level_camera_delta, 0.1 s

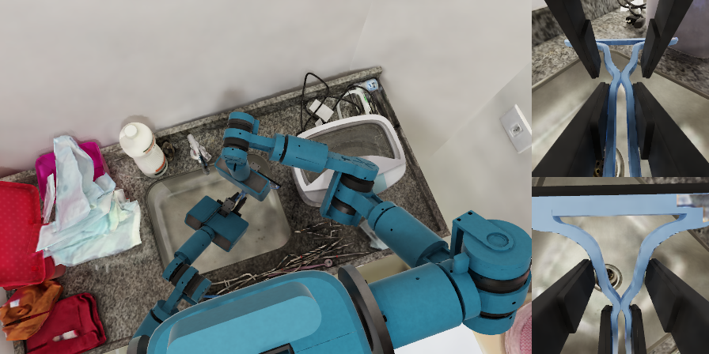R -52 1173 342, 6 100 5, 83 -2 -56, 42. L -75 1175 306, 47 54 70, 83 0 -55, 17. Camera 1241, 0 95 30, 100 0 0

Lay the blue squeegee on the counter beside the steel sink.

R500497500500500500517 L500500500500500500483
